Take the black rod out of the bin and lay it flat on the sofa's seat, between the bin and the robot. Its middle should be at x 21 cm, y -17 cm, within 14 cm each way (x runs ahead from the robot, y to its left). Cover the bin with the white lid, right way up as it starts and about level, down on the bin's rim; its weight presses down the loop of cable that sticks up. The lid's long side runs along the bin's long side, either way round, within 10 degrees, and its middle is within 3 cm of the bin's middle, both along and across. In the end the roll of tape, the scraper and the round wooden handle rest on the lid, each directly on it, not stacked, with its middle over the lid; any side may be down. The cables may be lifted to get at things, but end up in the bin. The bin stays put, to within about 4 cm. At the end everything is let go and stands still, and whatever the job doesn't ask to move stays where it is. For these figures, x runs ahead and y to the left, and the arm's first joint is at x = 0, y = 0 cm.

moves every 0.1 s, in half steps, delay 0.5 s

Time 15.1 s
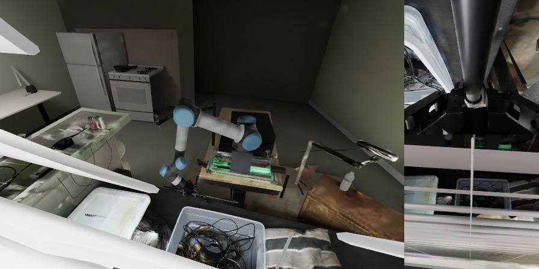C533 R488782489570571493524486596023

R508612513
R506588509
R503560507
R501538506
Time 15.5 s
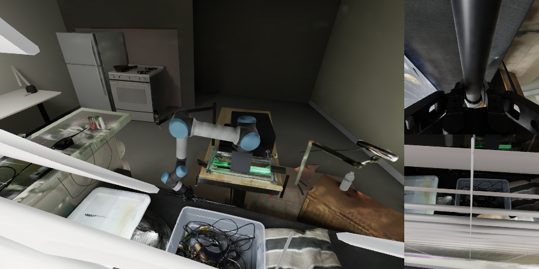C533 R488806496570571495522486597023

R499522504
R499512504
R499504504500500500524
R500500500500500500524
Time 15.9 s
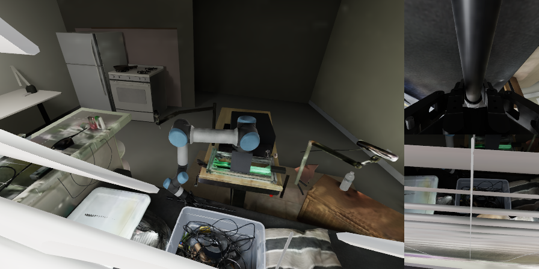C533 R489821498570571495522486597023

R500500500500500500524
R500510500500500500524
R500510500500500500516
R500508500
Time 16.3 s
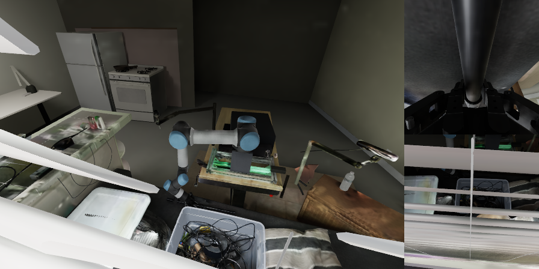C533 R489824498570571495522486597023

R499506502
R499506502
R499506502
R498504503
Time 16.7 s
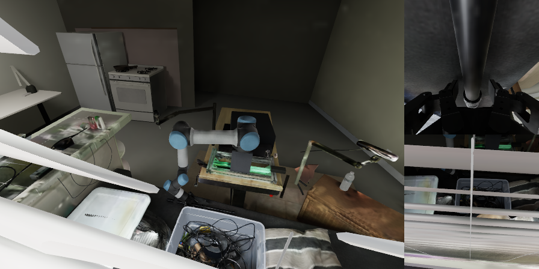C533 R489825498570571495522486597047

R498502503
R496500502
R496500502
R496500502
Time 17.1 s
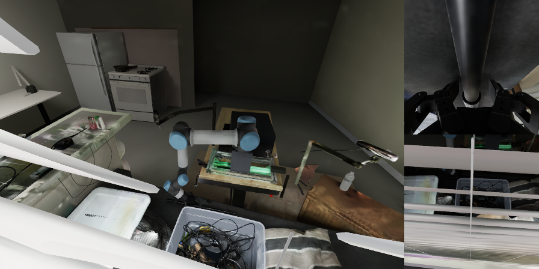C533 R490825498571571494522486597047

R492488502
R484476502
R472442499
R461410494499500504500
R459376482499500509500
R460352474497500512500
R470328459495502518500
R479310445493502524500
R491302427491502532500
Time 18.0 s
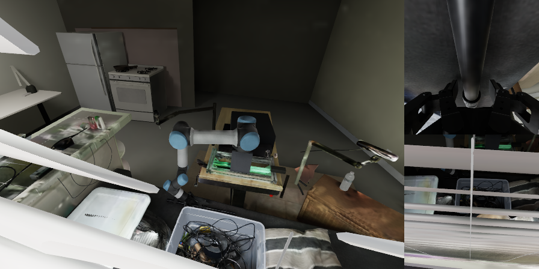C533 R488823498571571494522486597047

R499298413490502537500
R521318384489502543500
R539340361487502549500
R559384345486502551506
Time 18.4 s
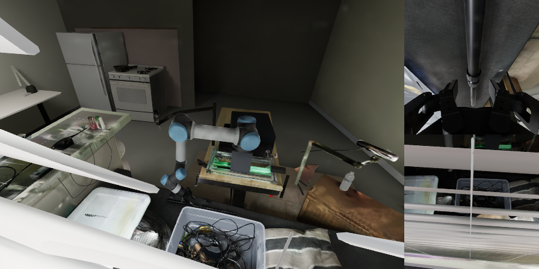C533 R484808495567574494523488597047

R574420336486502551506
R585456331485502548509
R591482330486504546509
R596500321485504548507
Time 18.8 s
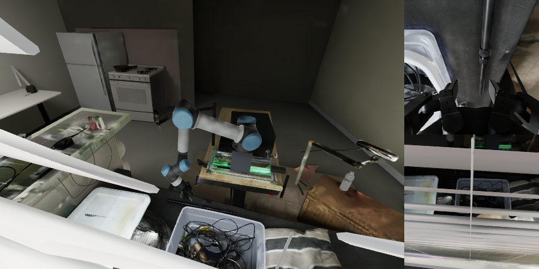C533 R483785485556582490525495597047

R601512317485504548507
R599518324486502546507
R597522331487502542507
R596536333488502540506
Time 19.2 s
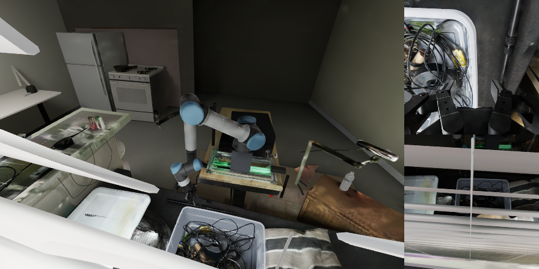C533 R491775466538591485526505596053

R594552332488502540506
R588584338489502536505
R584612343489502531500
R572630368492502523500
